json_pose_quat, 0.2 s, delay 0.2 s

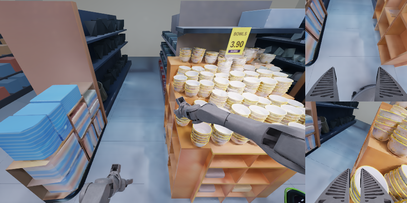R 807 -160 158, 83 8 -56, 28 -91 29, 30. L 437 220 -130, 49 -1 -87, 0 -100 2, 119. Base. Camera 56 23 723, 84 0 -55, 1 -100 0
{"right": {"position": [0.807, -0.160, 0.158], "rotation": [0.062, 0.860, 0.198, 0.465], "gripper": 0.030}, "left": {"position": [0.437, 0.220, -0.130], "rotation": [0.008, 0.967, 0.003, 0.254], "gripper": 0.119}, "base": [0.000, 0.000, 0.000]}

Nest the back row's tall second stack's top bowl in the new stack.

{"right": {"position": [0.808, -0.160, 0.160], "rotation": [0.061, 0.861, 0.196, 0.465], "gripper": 0.031}, "left": {"rotation": [0.007, 0.967, 0.003, 0.255]}, "base": [0.000, 0.000, 0.001]}
